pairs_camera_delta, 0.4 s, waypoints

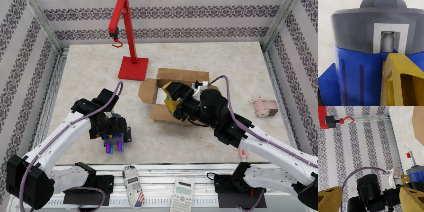R 25 -36 752, -77 -41 49, 14 64 76, 60. L -193 105 901, 8 38 92, 98 -19 -1, 86. Camera 956, -2 -49 -87

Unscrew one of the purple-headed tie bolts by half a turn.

R: position x=-39 y=-21 z=-16 rotation rx=+3.6 ry=-7.3 rz=-0.6 grip=+1 | L: position x=+6 y=-70 z=-51 rotation rx=+7.7 ry=+4.5 rz=-20.0 grip=-40
